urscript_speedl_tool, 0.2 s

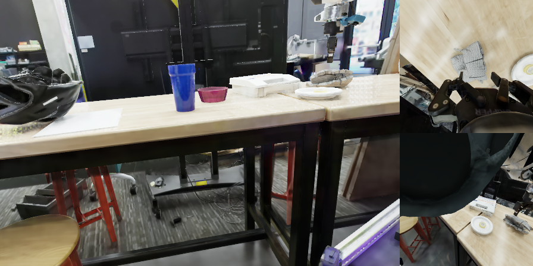R 562 59 1067, 0 100 1, -48 1 -88, 80. Camera 168, -2 31 95, 100 7 0

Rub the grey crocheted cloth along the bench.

speedl(in_tool([0.000, -0.003, -0.003, 0.00, 0.01, -0.55]), a=5)
rq_move(0)
